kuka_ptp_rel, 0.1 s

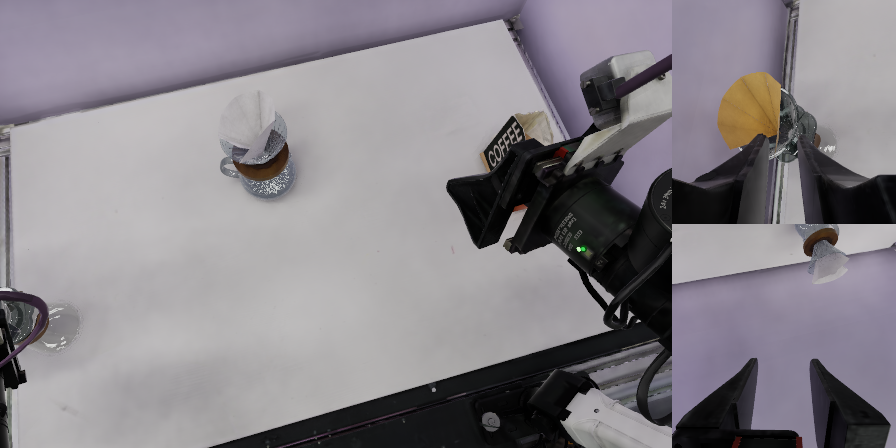R joints 29 64 92 -53 15 23, 273 -183 404, 89 22 -39, -12 96 25, 49. L joints 0 46 55 -26 -16 25, 284 366 311, 91 28 -30, 11 -86 -49, 20. Camera 138 -3 781, 31 -8 -95, -25 -97 0

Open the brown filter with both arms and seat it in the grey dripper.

R: GRIP(50.3)
L: PTP_REL {A1 0.41, A2 0.75, A3 1.82, A4 -2.27, A5 0.40, A6 -1.75}
